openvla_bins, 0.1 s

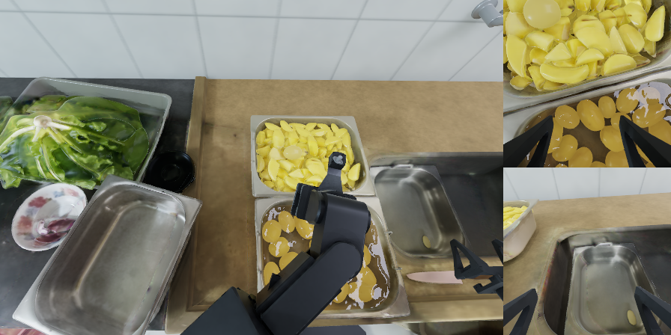R 510 175 501, -3 -68 74, 100 2 6, 99. L 147 78 507, 8 2 100, 97 23 -8, 68. Camera 646, 4 -44 -90

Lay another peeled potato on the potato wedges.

128 128 128 128 128 128 253 129 132 125 128 128 129 177
